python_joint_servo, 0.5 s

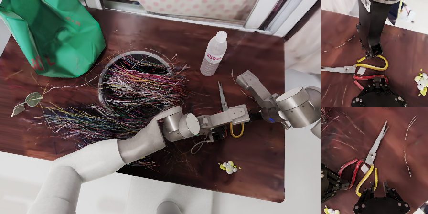R joints 75 51 -95 -96 85 62 -8, 438 -191 38, 16 15 -98, 67 -74 0, 26. L joints -31 18 61 -98 -22 52 -18, 383 -123 33, 24 -66 -71, -94 -34 0, 0. Camera 184 81 767, 31 5 -95, 17 -99 0
right.servo_j([1.310, 0.892, -1.654, -1.682, 1.477, 1.083, -0.142])
right.gripper.move(0.026)
left.servo_j([-0.546, 0.319, 1.061, -1.703, -0.388, 0.902, -0.308])
left.gripper.move(0.000)

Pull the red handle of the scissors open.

right.servo_j([1.345, 0.841, -1.780, -1.622, 1.493, 0.984, -0.133])
right.gripper.move(0.025)
left.servo_j([-0.533, 0.327, 1.079, -1.650, -0.376, 0.844, -0.314])
